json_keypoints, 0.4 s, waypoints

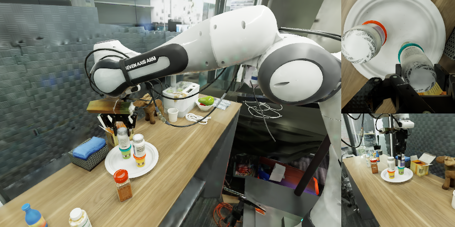R 712 12 124, -1 0 -100, 93 37 -1, 46. Camera 301 429 530, 37 -79 -49, -90 -43 0
{"arm": {"points": [713.1, 12.4, 244.3, 681.8, -0.3, 124.5, 743.0, 24.1, 124.0]}}

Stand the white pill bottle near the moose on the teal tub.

{"arm": {"points": [713.1, 12.2, 244.3, 673.9, -3.9, 124.6, 750.9, 26.9, 124.0]}}
